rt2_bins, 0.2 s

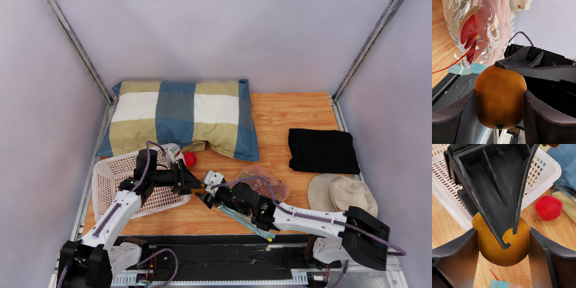R 204 88 191, 47 86 -19, 88 -46 12, 50. L 208 94 187, 18 -93 -33, 2 -33 94, 43. Camera -87 32 985, 50 0 -87, -1 -100 -1

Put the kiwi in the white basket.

0 129 127 127 127 127 125 67 128 128 128 128 129 128 185
